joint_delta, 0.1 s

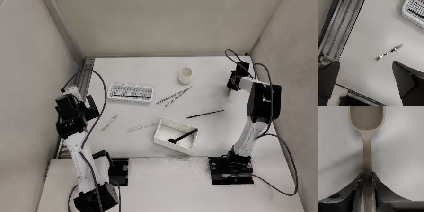R joints -11 114 72 -7 7 12, 466 -395 48, 58 -24 -78, -41 -91 -3, 14. L joints 25 44 49 -47 1 1, 206 394 211, 68 30 -67, 40 -92 0, 92. Camera -173 53 951, 49 -1 -87, -2 -100 0

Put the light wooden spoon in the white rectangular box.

R499473511504497497486
